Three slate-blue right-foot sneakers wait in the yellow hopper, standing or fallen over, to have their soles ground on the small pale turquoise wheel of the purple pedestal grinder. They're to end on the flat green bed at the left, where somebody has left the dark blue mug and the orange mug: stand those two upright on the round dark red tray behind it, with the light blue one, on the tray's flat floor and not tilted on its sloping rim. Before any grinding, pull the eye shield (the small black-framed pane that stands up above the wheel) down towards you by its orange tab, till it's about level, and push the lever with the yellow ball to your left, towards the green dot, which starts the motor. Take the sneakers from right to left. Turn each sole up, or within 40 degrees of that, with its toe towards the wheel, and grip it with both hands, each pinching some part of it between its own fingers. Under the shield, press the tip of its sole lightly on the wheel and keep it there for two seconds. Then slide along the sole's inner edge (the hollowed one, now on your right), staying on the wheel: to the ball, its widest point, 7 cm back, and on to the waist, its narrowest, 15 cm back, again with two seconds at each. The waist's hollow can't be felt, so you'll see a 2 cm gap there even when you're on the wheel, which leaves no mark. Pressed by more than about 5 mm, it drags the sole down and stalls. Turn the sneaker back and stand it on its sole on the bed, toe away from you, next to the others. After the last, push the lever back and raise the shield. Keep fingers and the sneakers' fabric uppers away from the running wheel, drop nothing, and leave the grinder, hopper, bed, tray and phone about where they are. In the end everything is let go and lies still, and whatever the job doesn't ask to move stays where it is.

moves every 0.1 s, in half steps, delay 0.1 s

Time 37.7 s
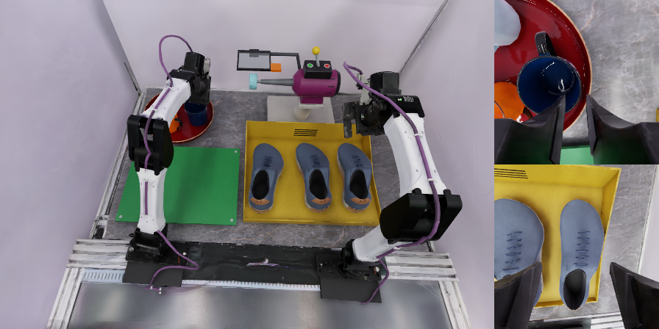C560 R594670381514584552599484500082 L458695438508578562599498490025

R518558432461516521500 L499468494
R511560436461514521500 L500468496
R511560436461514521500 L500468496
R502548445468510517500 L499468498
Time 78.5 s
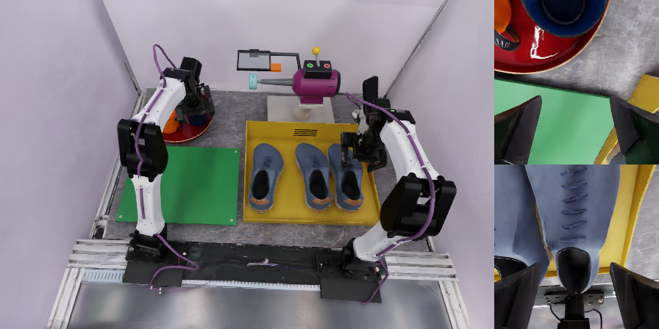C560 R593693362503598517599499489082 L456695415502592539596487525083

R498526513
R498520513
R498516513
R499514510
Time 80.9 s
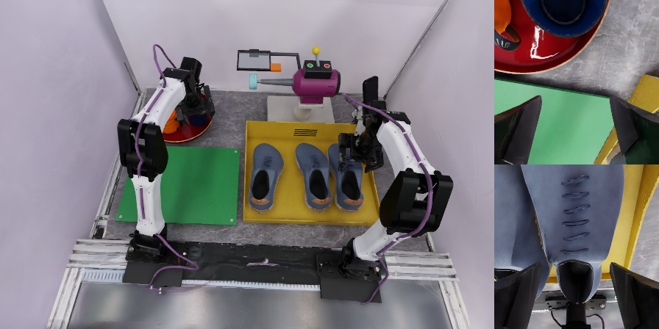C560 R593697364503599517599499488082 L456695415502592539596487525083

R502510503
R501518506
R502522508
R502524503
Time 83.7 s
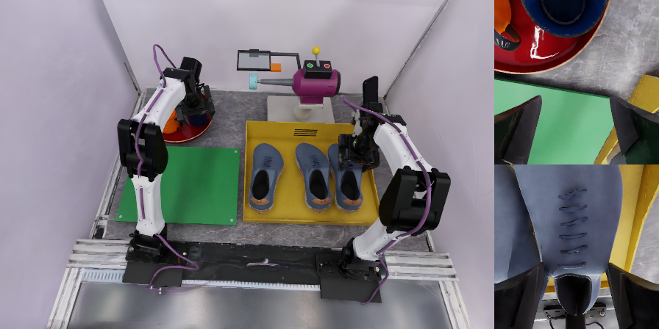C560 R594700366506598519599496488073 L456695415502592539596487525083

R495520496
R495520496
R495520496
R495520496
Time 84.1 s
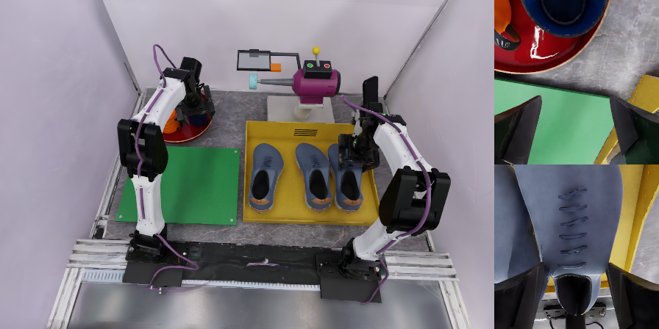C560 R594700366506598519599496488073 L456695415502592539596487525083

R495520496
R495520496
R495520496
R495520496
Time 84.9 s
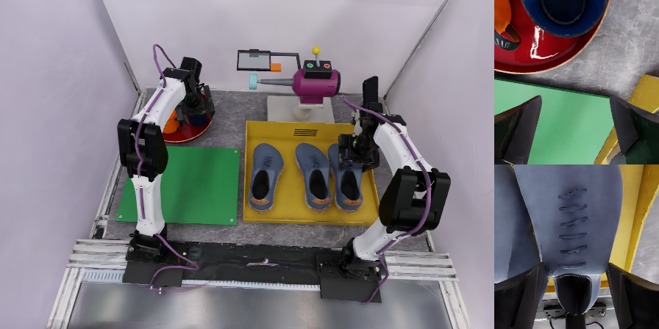C560 R594700366506598519599496488073 L456695415502592539596487525083

R495496496
R495484496
R495472496
R495472496
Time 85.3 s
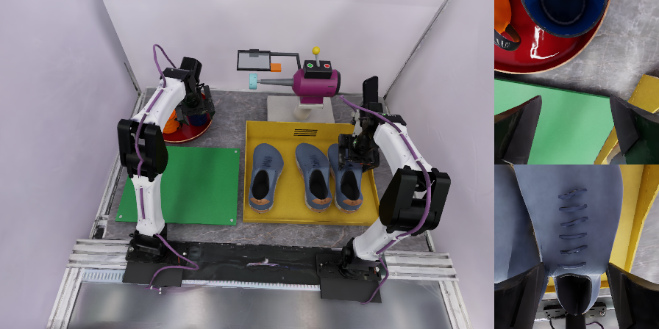C560 R594700366506598519599496488073 L456695415502592539596487525083

R495474496
R495474496
R495474496
R495474496
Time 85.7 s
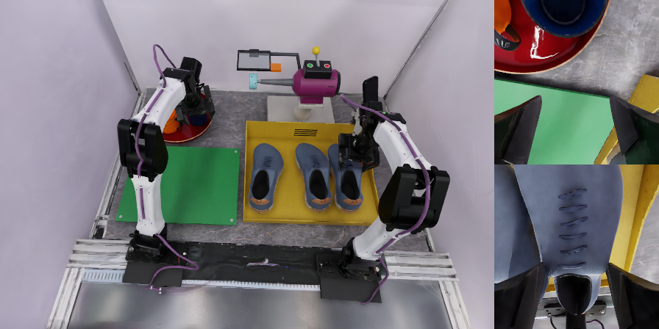C560 R594700366506598517599497488073 L456695415502592539596487525083

R495474496
R496478498
R497484499501498502460
R497494499501498502460
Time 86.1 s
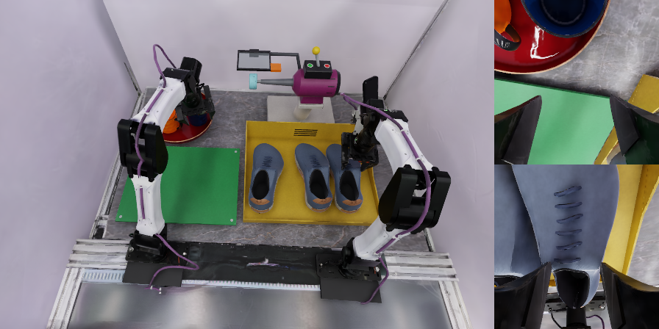C560 R593697366505598517599497488046 L456695415502592539596487525083

R495504496500498504467
R496504500502498503472
R491506505503498505487
R492514510
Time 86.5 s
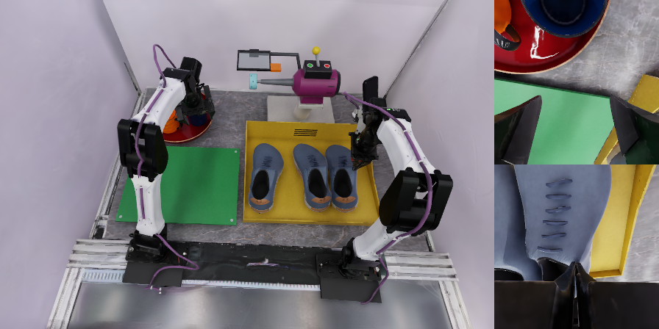C560 R593695364505598516599497488000 L456695415502592539596487525083

R500512507
R506512503
R507510500
R508506498
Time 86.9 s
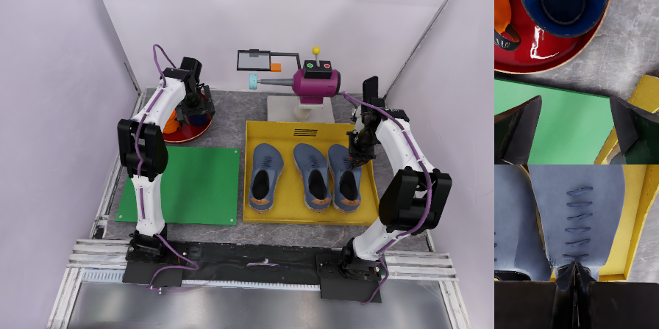C560 R592696366502598518599499489000 L456695415502592539596487525083

R506502499
R506500499
R506498499
R503498498
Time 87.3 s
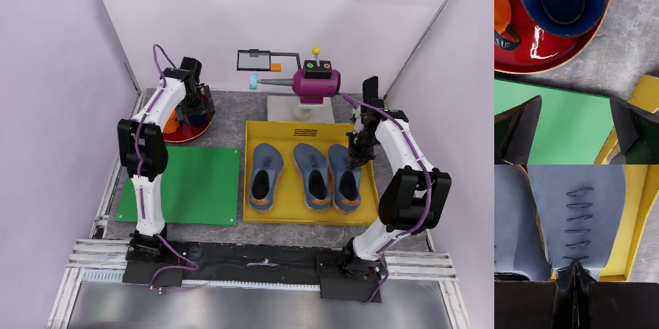C560 R592697366502598517599499489000 L456695415502592539596487525083

R503498498
hold
hold
hold
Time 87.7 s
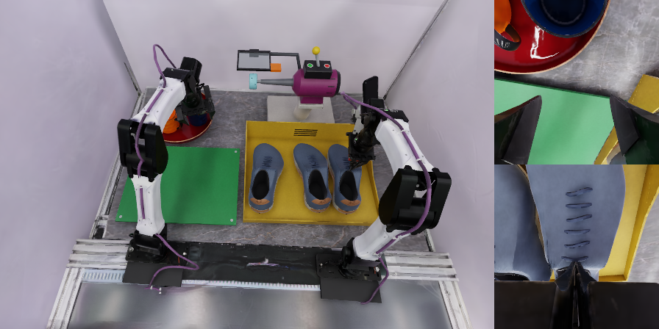C560 R592697366503598517599499489000 L456695415502592539596487525083

hold
hold
hold
hold
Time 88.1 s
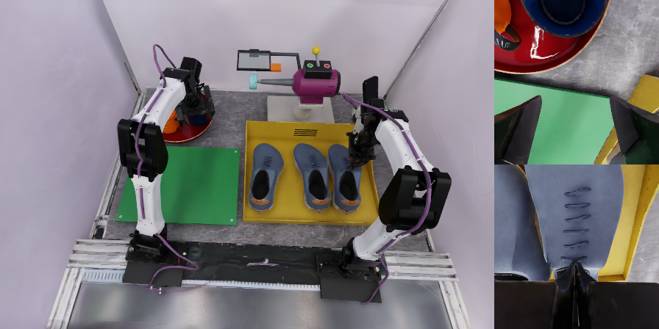C560 R592697366503598517599499489000 L456695415502592539596487525083

hold
hold
hold
hold
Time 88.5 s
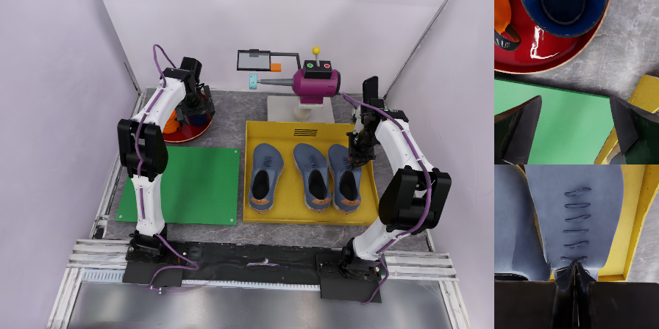C560 R592697366503598517599498489000 L456695415502592539596487525083

hold
hold
hold
hold
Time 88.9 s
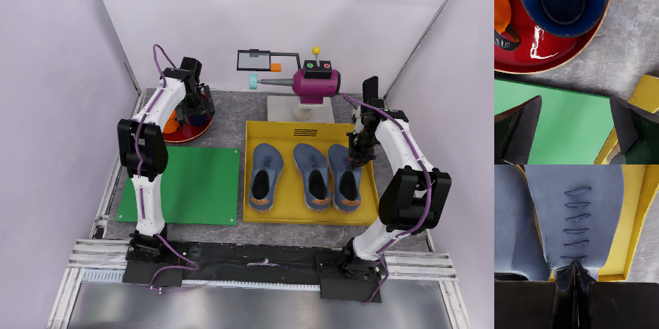C560 R592697365503599517599498489000 L456695415502592539596487525083

hold
hold
hold
hold
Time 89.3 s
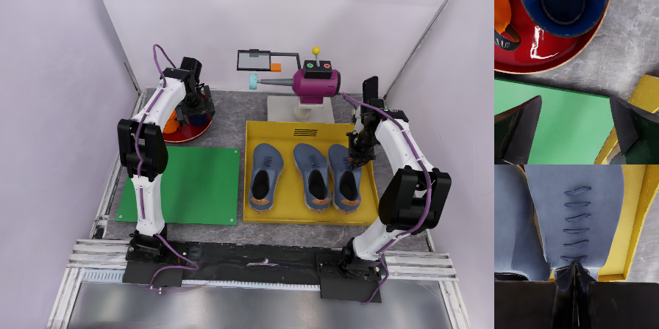C560 R592697365503599517599498489000 L456695415502592539596487525083

hold
hold
hold
hold
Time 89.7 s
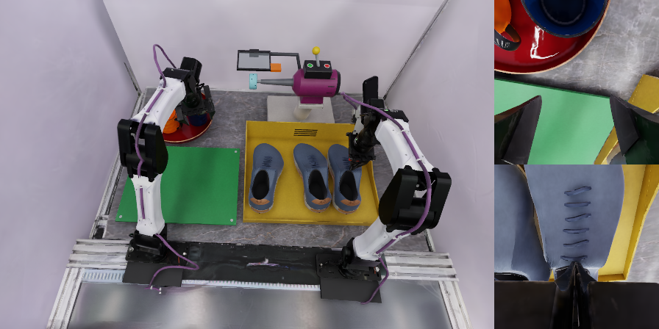C560 R592697365503599517599498489000 L456695415502592539596487525083

hold
hold
hold
hold
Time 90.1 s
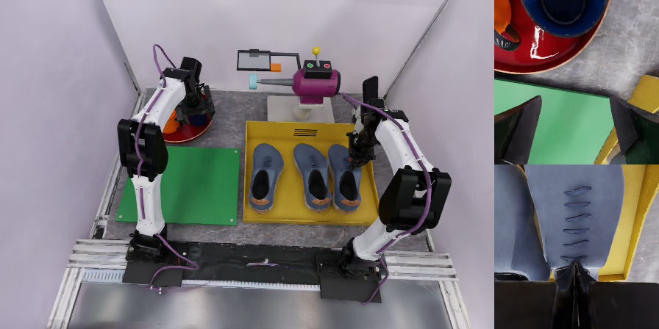C560 R592697365503599517599498489000 L456695415502592539596487525083

hold
hold
hold
hold
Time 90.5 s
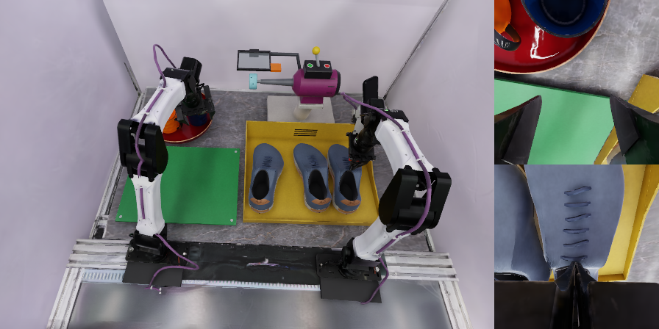C560 R592697365503599517599498489000 L456695415502592539596487525083

hold
hold
hold
hold
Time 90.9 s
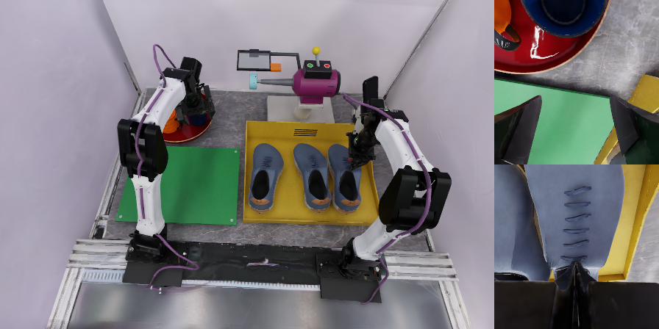C560 R592697365503599517599498489000 L456695415502592539596487525083

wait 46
R500500500500500500540
R500500500500500500540
R500500500500500500540
R500500500500500500540
R500500500500500500540
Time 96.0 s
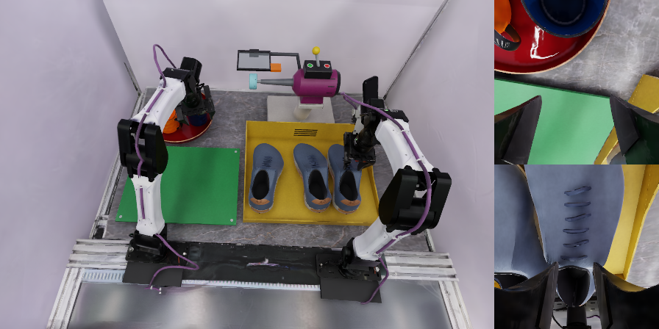C560 R592697365503598517599498489048 L456695415502592539596487525083

R500500500500500500528
R500500500500500500506
hold
hold
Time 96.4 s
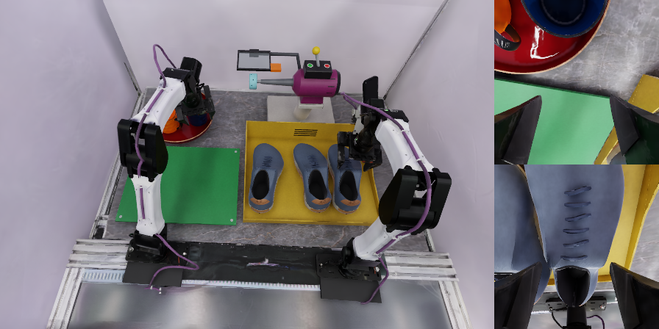C560 R592697365503598517599498489082 L456695415502592539596487525083

hold
hold
R500498488513500495500
R497496476526500489500
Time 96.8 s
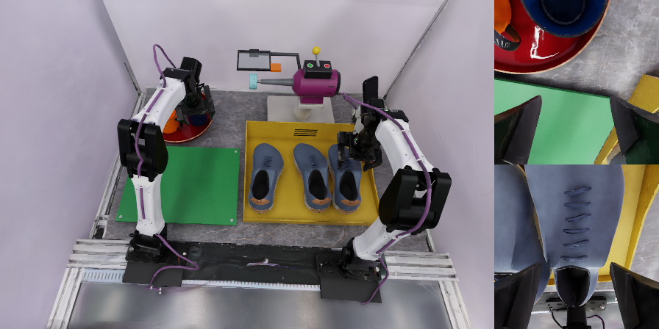C560 R592696365503598517599498489082 L456695415502592539596487525083

R497496464539500484500
R497500460542500480500
R501506474542502480500
R504516484537504480500
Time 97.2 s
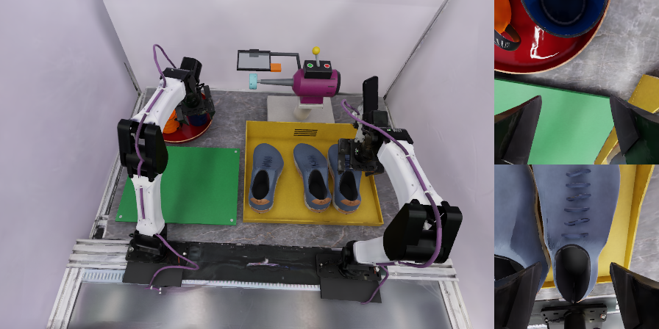C560 R591693358509593535599494490082 L456695415502592539596487525083

R506528499527506486500
R508536509517506490500
R508542518508506493500
R508546518502506496500
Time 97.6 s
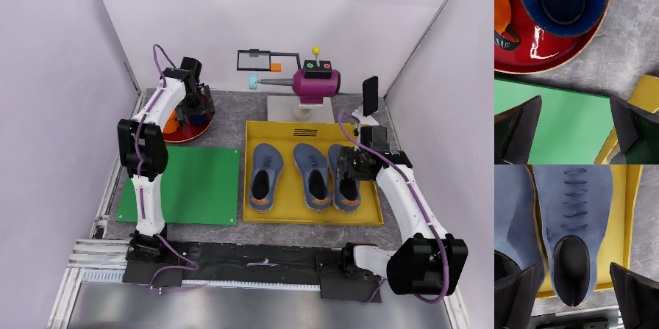C560 R591694356514586548599490489082 L456695415502592539596487525083

R505542513
R505542509
R506544506
R505542504496504498500
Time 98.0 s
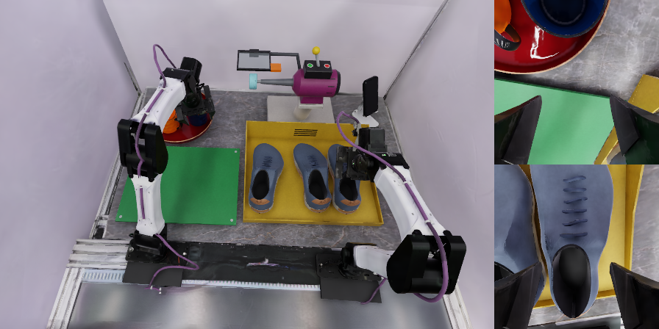C560 R591697358515585550599490488082 L456695415502592539596487525083

R505544504496504498500
R505546504496504498500
R506544503495504499500
R505540501495504499500
